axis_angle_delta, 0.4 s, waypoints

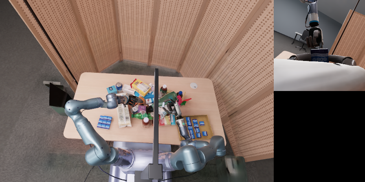R 388 -135 311, 5 97 25, 89 -16 43, 31, tips -26 95 111, -45 125 133, -46 75 91, -54 66 71, -70 68 55. L 403 35 320, 5 -98 -17, 60 17 -78, 58, tips -3 85 127, 11 136 140, 18 75 88, 38 80 89, 57 85 83. Camera -96 35 1308, 51 3 -86, 7 -100 1

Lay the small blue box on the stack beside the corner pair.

right position: 0.1 8.4 1.0; rotation: 0.57 -0.29 0.76 19.2; gripper: 1.2; thumb: 0.0 0.0 0.0
left position: -1.1 -5.1 0.1; rotation: -0.60 0.79 -0.05 9.4; gripper: 5.5; thumb: 0.0 -0.1 0.0; index: 0.0 0.1 0.0
